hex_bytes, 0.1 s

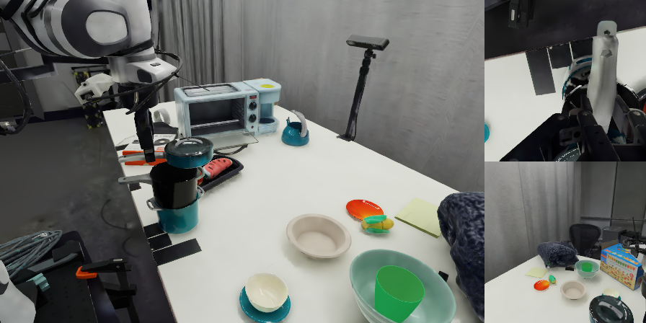R -211 300 593, 1 100 0, -29 0 96, 27. Camera 519, 0 47 88, 100 0 0

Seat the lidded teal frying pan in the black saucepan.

823804808800800800FFF
